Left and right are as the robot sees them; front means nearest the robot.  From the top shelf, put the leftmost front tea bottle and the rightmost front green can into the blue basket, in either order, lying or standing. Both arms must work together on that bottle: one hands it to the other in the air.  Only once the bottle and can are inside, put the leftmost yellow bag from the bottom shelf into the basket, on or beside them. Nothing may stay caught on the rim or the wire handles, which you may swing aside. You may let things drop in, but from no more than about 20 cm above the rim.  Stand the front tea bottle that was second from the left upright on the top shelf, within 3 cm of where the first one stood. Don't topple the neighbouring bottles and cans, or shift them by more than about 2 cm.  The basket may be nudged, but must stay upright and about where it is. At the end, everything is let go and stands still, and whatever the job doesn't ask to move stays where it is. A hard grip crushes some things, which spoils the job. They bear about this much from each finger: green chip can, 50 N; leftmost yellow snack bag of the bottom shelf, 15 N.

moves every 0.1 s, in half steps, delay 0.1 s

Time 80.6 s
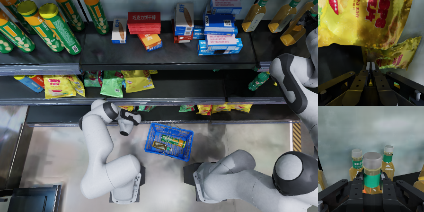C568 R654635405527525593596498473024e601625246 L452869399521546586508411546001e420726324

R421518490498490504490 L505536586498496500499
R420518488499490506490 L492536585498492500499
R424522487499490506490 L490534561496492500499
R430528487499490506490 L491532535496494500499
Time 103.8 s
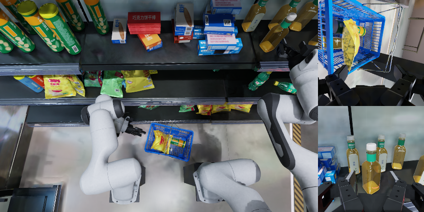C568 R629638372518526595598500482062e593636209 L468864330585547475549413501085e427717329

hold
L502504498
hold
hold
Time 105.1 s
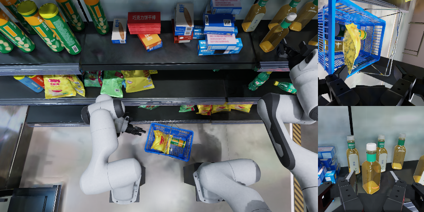C568 R629638372518526595598500482062e593636209 L467864333586548481549413504085e427716328

L470458563516448494500
L472454565516448494500
L474452565516448494500
L476452565516448494500
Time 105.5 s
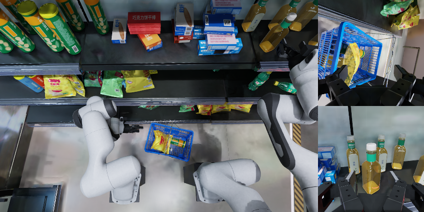C568 R629638372518526595598500482062e593636209 L463862342588547508546412511085e417714325

L476452565516450496500
L476454565516450496500
L476454561516452496500
L477458555514458497500
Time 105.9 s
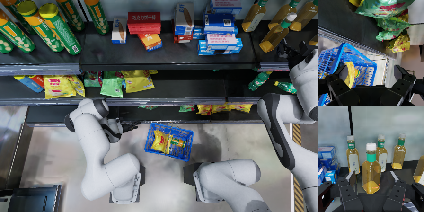C568 R629638372518526595598500482062e593636209 L459857351583544534541410516085e409711322

L481462548512464497500
L487468533510476499500
L489470531508480499500
L489472529508482499500
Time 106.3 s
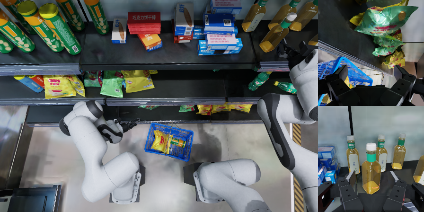C568 R629638372518526595598500482062e593636209 L456854356576541550537409519085e403710318

L489474529508484499500
L489474529508484499500
L487474529508484499500
L487472529508482499500
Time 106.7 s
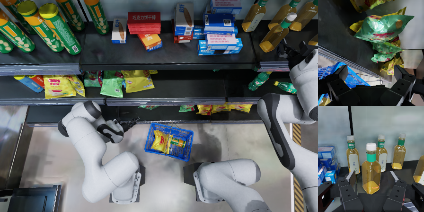C568 R629638372518526595598500482062e593636209 L455853359572540556535409520085e401710317

L488474525508486497500
L492476521506490497500
L494478517506494497500
L495478515506496499500
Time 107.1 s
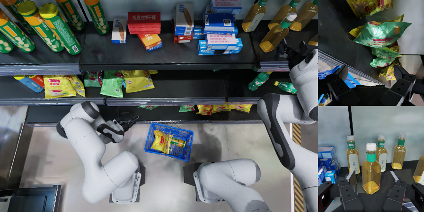C568 R629638372518526595598500482062e593636209 L454852361569539560534408521085e400710316

L495480515506496499500
L495480515506496499500
L495482513
L497486506
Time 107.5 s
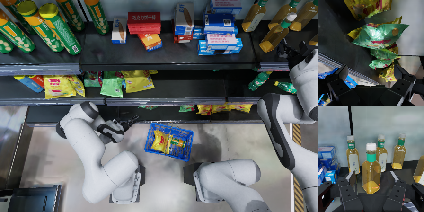C568 R629638372518526595598500482062e593636209 L454851362569538562534408520085e399710316

L498492502
hold
hold
hold
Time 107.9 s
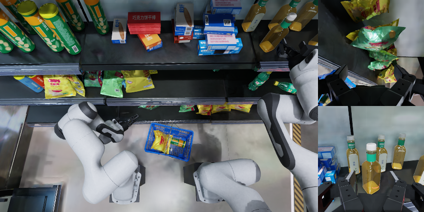C568 R629638372518526595598500482062e593636209 L453850363568538563534408519085e398709315

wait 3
L497504510511508507500
L494506519522516516500
L491510527532522521500
L489512533536528522500
